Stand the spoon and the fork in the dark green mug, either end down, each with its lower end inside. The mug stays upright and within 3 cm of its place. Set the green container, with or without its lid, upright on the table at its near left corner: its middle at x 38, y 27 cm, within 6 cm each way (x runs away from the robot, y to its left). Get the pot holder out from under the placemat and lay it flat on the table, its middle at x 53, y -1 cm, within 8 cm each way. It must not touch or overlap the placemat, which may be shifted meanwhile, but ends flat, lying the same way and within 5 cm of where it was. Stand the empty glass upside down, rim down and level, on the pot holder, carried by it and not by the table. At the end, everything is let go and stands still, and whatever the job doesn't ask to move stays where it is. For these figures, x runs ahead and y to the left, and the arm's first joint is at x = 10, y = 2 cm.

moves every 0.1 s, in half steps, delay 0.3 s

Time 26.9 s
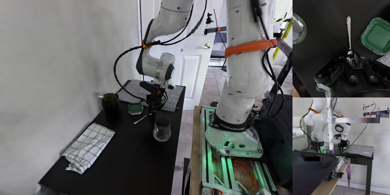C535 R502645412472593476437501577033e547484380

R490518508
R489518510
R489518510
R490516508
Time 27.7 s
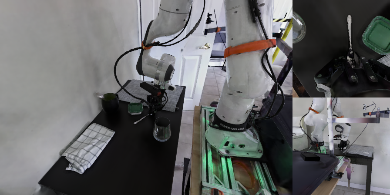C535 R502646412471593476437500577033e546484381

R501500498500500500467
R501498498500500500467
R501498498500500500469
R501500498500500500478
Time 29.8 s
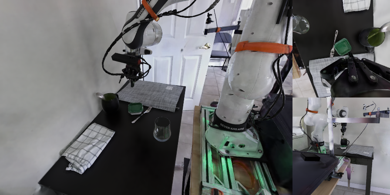C535 R478601419489599492411494545000e568474367

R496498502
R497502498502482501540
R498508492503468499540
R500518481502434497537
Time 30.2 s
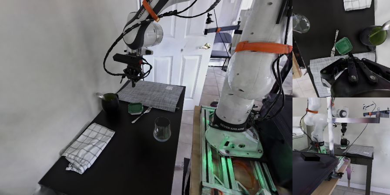C535 R478602420489599492411493545000e568474367

R501530472500404496528
R504540464501380491519
R503546462499366490510
R500546462500358488500
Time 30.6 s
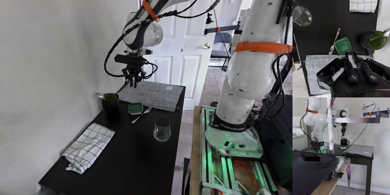C535 R478602419489599492404492525025e568474367

R496544465500356488500
R496544465500356488500
R496542465500354488500
R498542466500354488500
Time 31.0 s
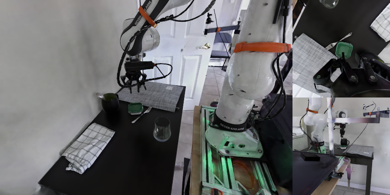C535 R480609413499599490409495459040e563475368

R497542467500354488500
R496542469500356488500
R496542469502356489500
R493544470503356492500
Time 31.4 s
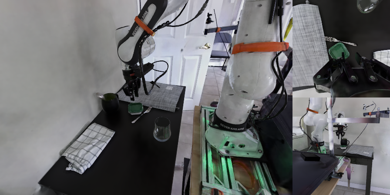C535 R480615408509599495462499407040e558477369

R494548468502358494500
R497562472500380496500
R499574476500402496500
R500572486501438498500
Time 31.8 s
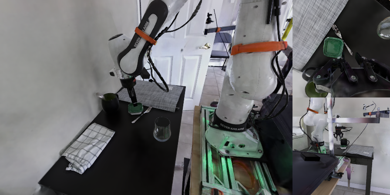C535 R480621403514599505536500407040e554478369

R497566493500466500500
R495544497500484500500
R493526500500492500500
R491510504
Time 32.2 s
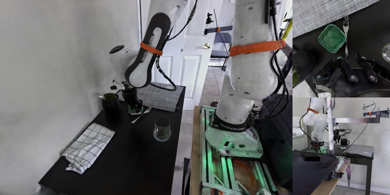C535 R481630400512599512574499433040e549480369

R490502505
R490500505
R490500505
R491502504
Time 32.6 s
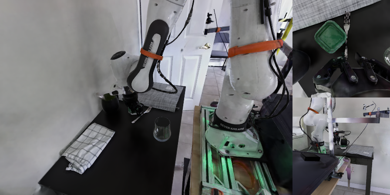C535 R481634399512599512577498436040e546482371

R493502503
R496504502
R497504501
hold
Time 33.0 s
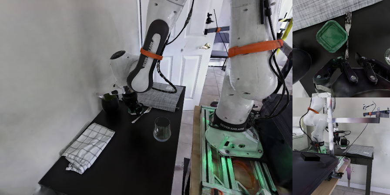C535 R480634399512599512578499437040e546482371

hold
hold
hold
hold
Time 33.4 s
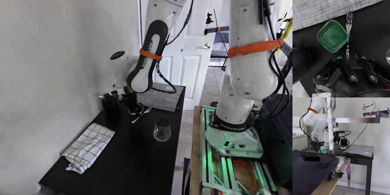C535 R480634400512599513578499437040e545482371

hold
R500504500500500500488
R500510500500500500488
R499516502500500500491
R499522502
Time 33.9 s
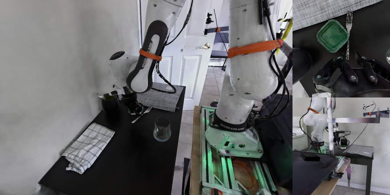C535 R480635400512599513578499437039e545482371

R499524502
R499524502
R497522501
R496522502
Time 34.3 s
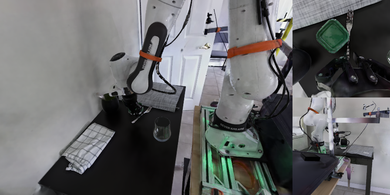C535 R480636400512599513578499437028e544483371

R494522501
R497516501
R497518501
R498518499
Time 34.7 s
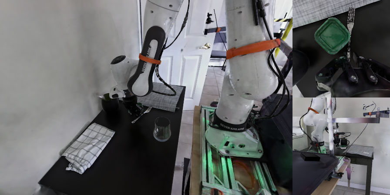C535 R480639400512599512579499438028e541484372

R498520499
R498520499
R498522499
R498520499
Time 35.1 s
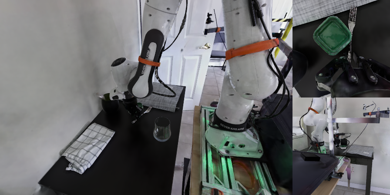C535 R479642400512599512579498439028e539486373

R497520498
R497518498
R497516498
R498516499
